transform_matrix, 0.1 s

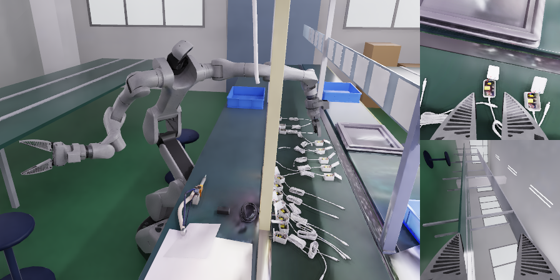R 46 -789 266, 0 -98 18, -13 18 98, 119. L 349 798 87, 16 22 -96, 81 -58 0, 57. Base. Head 32 44. Camera 1406 -887 822, -73 56 -39, 61 79 0
right matrix: 0.991 -0.135 -0.001 0.046 0.023 0.176 -0.984 -0.789 0.133 0.975 0.177 0.266; gripper: 0.119
left matrix: 0.559 0.813 0.160 0.349 0.782 -0.582 0.224 0.798 0.275 0.000 -0.961 0.087; gripper: 0.057
base: 0.000 0.000 0.000
head: 0.558 0.763

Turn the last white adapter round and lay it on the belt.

right matrix: 0.991 -0.134 -0.001 0.046 0.023 0.175 -0.984 -0.789 0.132 0.975 0.177 0.266
left matrix: 0.555 0.816 0.158 0.347 0.786 -0.577 0.221 0.795 0.272 0.002 -0.962 0.090; gripper: 0.058
base: 0.000 0.000 0.001
